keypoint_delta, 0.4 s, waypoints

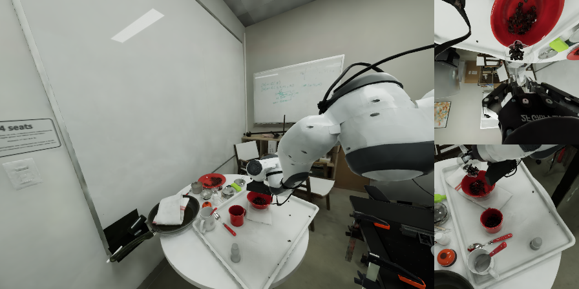R 264 461 806, 35 57 74, -89 -3 45, 24. Camera 658, -2 26 97, 100 7 0

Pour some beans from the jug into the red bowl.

R504491513472510505515511484
